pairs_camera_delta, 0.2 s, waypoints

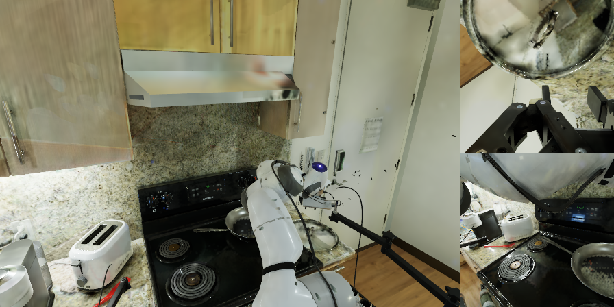R 449 302 1324, 10 70 70, -97 -8 22, 46. Camera 903, 0 -95 -31

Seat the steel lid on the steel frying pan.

position x=+18 y=-1 z=+12 rotation rx=+1.4 ry=+0.3 rz=-0.4 grip=+1
